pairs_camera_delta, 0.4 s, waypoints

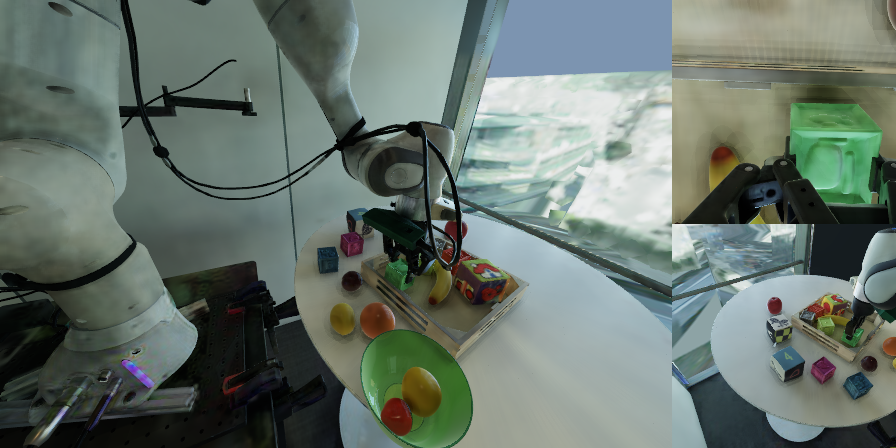R 166 125 562, -4 89 46, -57 -40 72, 49. Camera 427, 2 -88 -48

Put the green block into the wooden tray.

position x=+9 y=+6 z=+12 rotation rx=+1.3 ry=+0.9 rz=-0.5 grip=-40
